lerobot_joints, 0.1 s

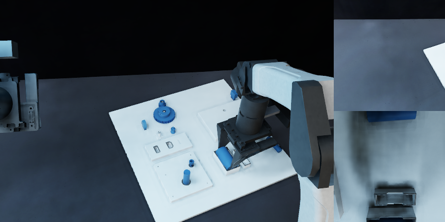R joints 2 114 84 -60 0 74, 358 -200 40, 0 -1 -100, -96 -29 0, 55. L joints -1 74 72 -42 1 0, 338 243 220, 72 -3 -69, -3 -100 0, 74. Camera -119 3 709, 69 -8 -72, -10 -99 1
{"right_j1.pos": 1.5, "right_j2.pos": 114.2, "right_j3.pos": 84.2, "right_j4.pos": -60.0, "right_j5.pos": 0.5, "right_j6.pos": 74.4, "right_grip.pos": 74, "left_j1.pos": -0.7, "left_j2.pos": 73.7, "left_j3.pos": 72.1, "left_j4.pos": -42.0, "left_j5.pos": 1.0, "left_j6.pos": 0.5, "left_grip.pos": 100}

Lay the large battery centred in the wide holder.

{"right_j1.pos": 1.5, "right_j2.pos": 114.2, "right_j3.pos": 84.2, "right_j4.pos": -60.0, "right_j5.pos": 0.5, "right_j6.pos": 74.4, "right_grip.pos": 27, "left_j1.pos": -0.7, "left_j2.pos": 73.7, "left_j3.pos": 72.1, "left_j4.pos": -42.0, "left_j5.pos": 1.0, "left_j6.pos": 0.5, "left_grip.pos": 100}
